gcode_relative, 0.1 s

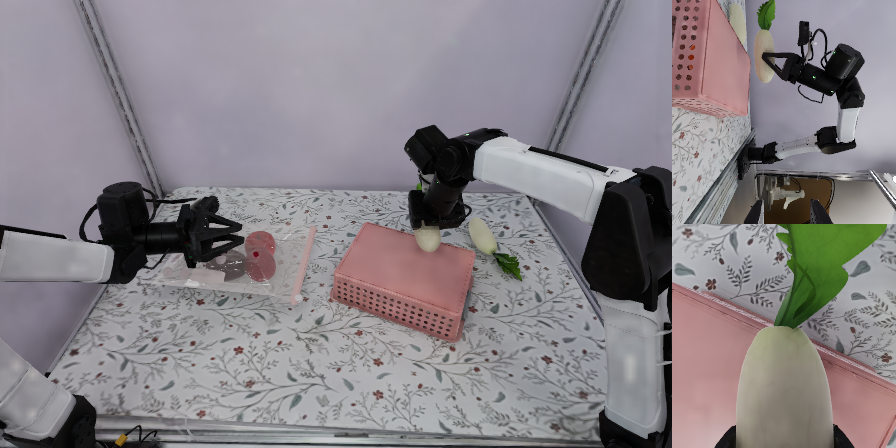R 419 -172 160, 39 3 -92, 3 -100 -2, 48. L 314 200 225, 16 -99 -6, 2 -6 100, 26. Camera -181 6 668, 76 2 -64, 2 -100 -1

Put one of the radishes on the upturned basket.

T1 G91 G1 X-4.4 Y12.1 Z-3.6 A-0.1 B0.1 C-0.1 S41.9
T2 G91 G1 X0.0 Y0.0 Z0.0 A0.0 B0.0 C0.0 S26.0
